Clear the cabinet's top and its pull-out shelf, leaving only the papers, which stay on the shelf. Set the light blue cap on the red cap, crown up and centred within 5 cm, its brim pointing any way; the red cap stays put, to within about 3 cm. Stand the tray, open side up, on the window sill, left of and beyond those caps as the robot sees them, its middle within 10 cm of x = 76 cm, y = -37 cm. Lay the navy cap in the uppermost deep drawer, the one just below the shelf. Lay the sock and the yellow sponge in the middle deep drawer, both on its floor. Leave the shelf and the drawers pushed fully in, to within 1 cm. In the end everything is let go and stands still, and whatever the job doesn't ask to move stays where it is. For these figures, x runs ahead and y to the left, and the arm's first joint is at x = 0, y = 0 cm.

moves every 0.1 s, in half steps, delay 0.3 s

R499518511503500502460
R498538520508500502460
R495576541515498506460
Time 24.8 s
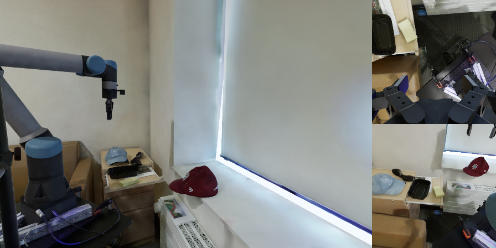C508 R396531502497600498534499406085

R494600552521498507463
R491626566526498510478
R489636569528498511487
R488644574530498512500
R488644574530498512500
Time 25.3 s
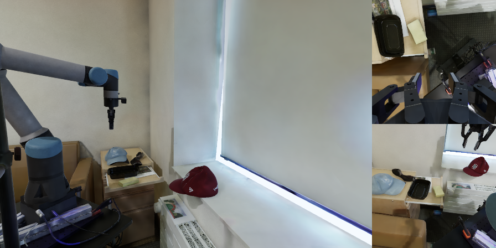C508 R396544510494599509534510407039

R488644574530498512500
R488644574528498511500
R489644572528498511500
R487644573528498511500
R490636570523498508500
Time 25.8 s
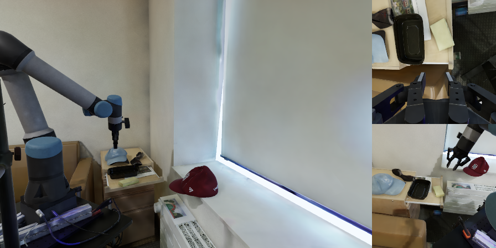C508 R394579529485593535534538414031

R493626570517498507500
R496602560509498505500
R497584554504500505500
R499556538
R500542528
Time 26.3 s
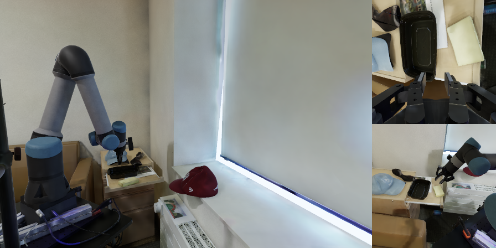C508 R393608546480584550533554422031

R499520511
R496510503
R497502498
R497502498
R497502498
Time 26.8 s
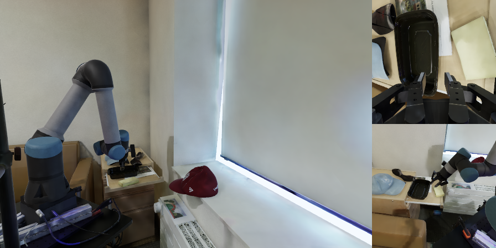C508 R394616552479584550532554422031

R495502497
R497502498
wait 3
R503516511
R508532523
R511550534
R512554539
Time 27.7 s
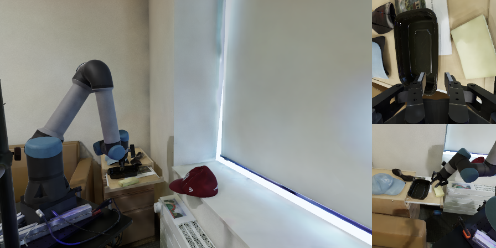C508 R393617552479584550532554422031

R507552536
R504548534
R496542528
R495540525
R493532521
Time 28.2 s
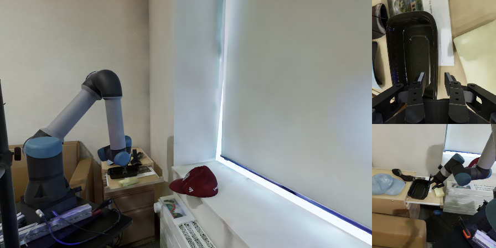C508 R395628560479584550532554422031

R494530519
R496516511
R500508504
hold
hold
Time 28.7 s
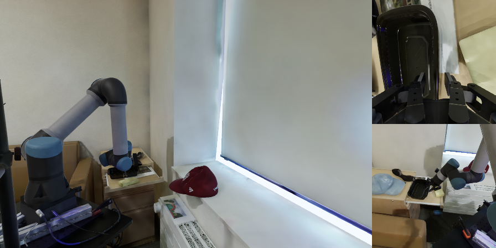C508 R393636564479584550532554422031

hold
R502500501503502499469
R502500501503502499469
R500500500500500500469
R501500498499500502484
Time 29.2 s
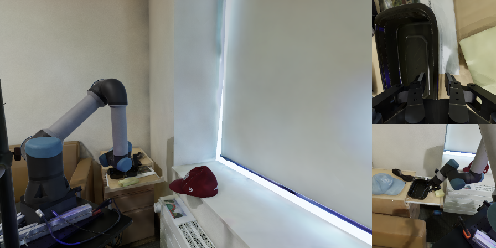C508 R394636564479584550532554422031

R502498501500500500491
R502498501500500500491
R500500500500500500491
hold
hold
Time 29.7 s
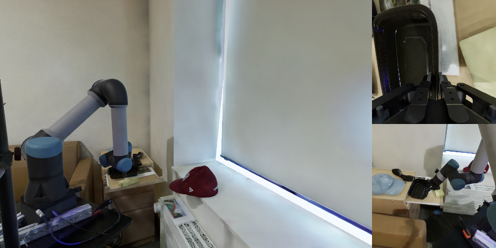C508 R394636564479584550531554422009

hold
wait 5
R502480497
R503458495
R508422486498502499491
R513404482497504498491
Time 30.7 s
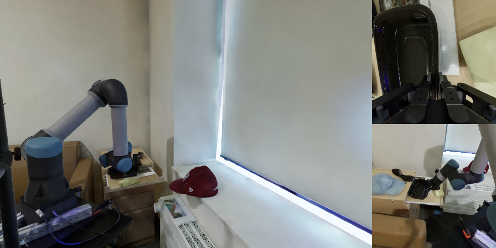C508 R394636564479584550531555422009

R533400466497520498491
R551412455497534498491
R573442440497556501491
R585464435497566501491
R594480427499576502491
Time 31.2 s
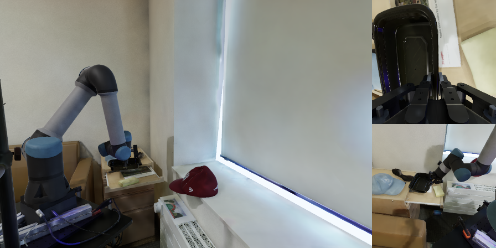C508 R399616559485585551523553418009

R595478425500576500491
R595478425500578500491
R595478425500578500491
R598480427499578502491
R601480426499578502491
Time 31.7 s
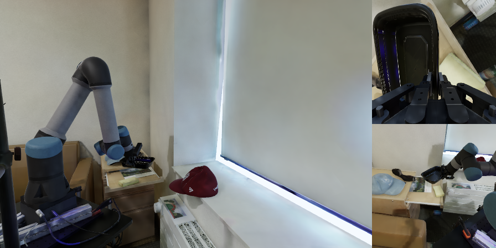C508 R417610544511585551480552417009

R618480438497576501491
R634480449498572499491
R651484479500556500491
R655490502500544500491
R653496531500524500491
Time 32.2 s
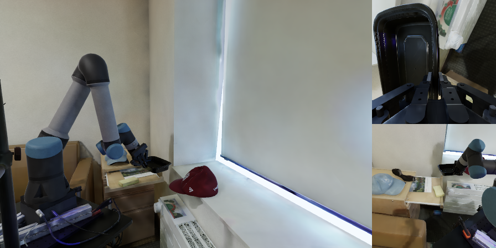C508 R445605528540586532433551446009

R647500544500514500491
R643504555
R641506559
R639508559
R637508558
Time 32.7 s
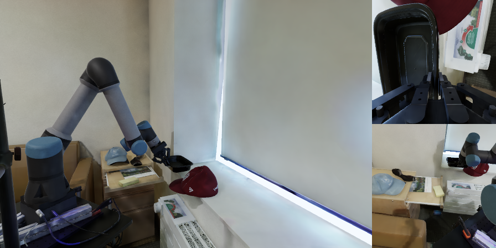C508 R480603534546586524423551462009

R618512550
R602516543
R565532527
R540548518
R515554506
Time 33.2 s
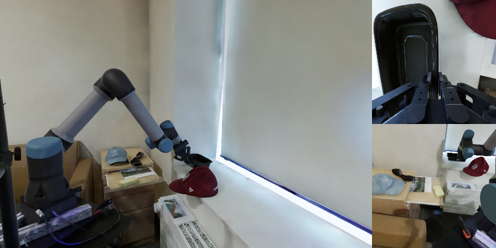C508 R509604547546586524423551462009

R507552504
R500540500
R500530500
R500516500
R500510500
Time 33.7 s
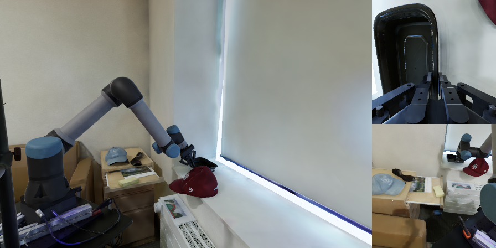C508 R514613549545586523423551462009

R500506500
R500506500
R500504500
hold
hold
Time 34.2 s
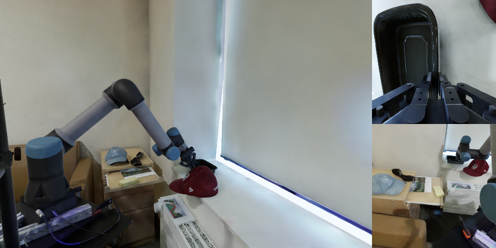C508 R514615549545586523423551462009

hold
R498500499500500500540
R498500499500500500540
R498500499500500500540
R500500500500500500540
R500500500500500500540
